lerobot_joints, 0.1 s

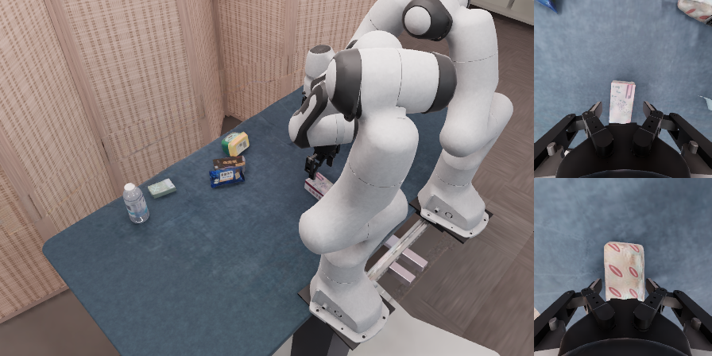R joints 2 25 5 -130 -5 154 73, 529 -178 21, 0 0 -100, -96 28 0, 85. L joints -15 -8 -24 -160 -8 153 -82, 296 19 96, -1 0 -100, 9 -100 0, 78. Camera -314 776 1078, 52 -45 -73, -65 -76 1
{"right_j1.pos": 2.0, "right_j2.pos": 24.8, "right_j3.pos": 5.1, "right_j4.pos": -129.8, "right_j5.pos": -4.9, "right_j6.pos": 154.0, "right_j7.pos": 72.6, "right_grip.pos": 100, "left_j1.pos": -15.1, "left_j2.pos": -7.8, "left_j3.pos": -24.1, "left_j4.pos": -160.3, "left_j5.pos": -7.5, "left_j6.pos": 152.7, "left_j7.pos": -82.4, "left_grip.pos": 92}

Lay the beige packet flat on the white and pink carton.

{"right_j1.pos": 2.0, "right_j2.pos": 24.3, "right_j3.pos": 5.2, "right_j4.pos": -130.2, "right_j5.pos": -4.9, "right_j6.pos": 154.0, "right_j7.pos": 72.6, "right_grip.pos": 73, "left_j1.pos": -15.1, "left_j2.pos": -7.8, "left_j3.pos": -24.1, "left_j4.pos": -160.3, "left_j5.pos": -7.5, "left_j6.pos": 152.7, "left_j7.pos": -82.4, "left_grip.pos": 45}
